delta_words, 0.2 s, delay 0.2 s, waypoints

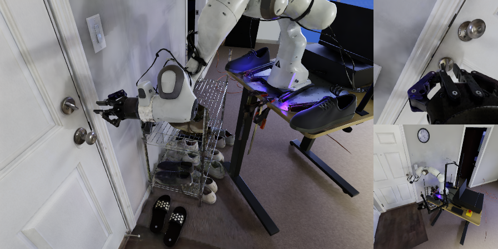R -309 421 624, -97 10 21, -13 50 -85, 27. Camera 570, 0 62 78, 100 0 0

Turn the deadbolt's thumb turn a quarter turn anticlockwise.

R right 2 up 6 near 13 ccw 2 tipleft 2 close 1
